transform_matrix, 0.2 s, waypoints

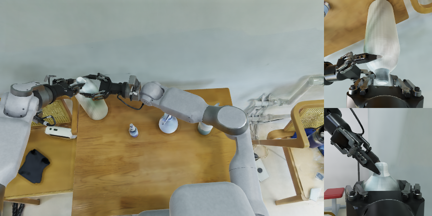R 598 354 267, 18 98 3, 98 -18 0, 75. L 593 352 298, 63 -37 -69, 52 86 1, 35. Camera 51 58 1198, 41 -3 -91, -7 -100 0
right matrix: -0.010 0.983 0.183 0.598 -0.031 -0.183 0.983 0.354 0.999 0.004 0.033 0.267; gripper: 0.075
left matrix: -0.584 0.516 0.627 0.593 0.363 0.857 -0.366 0.352 -0.726 0.014 -0.687 0.298; gripper: 0.035

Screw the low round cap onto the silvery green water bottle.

right matrix: -0.010 0.984 0.180 0.597 -0.024 -0.180 0.983 0.355 1.000 0.005 0.025 0.264; gripper: 0.039
left matrix: -0.595 0.490 0.637 0.593 0.347 0.871 -0.347 0.351 -0.725 0.014 -0.688 0.292; gripper: 0.000
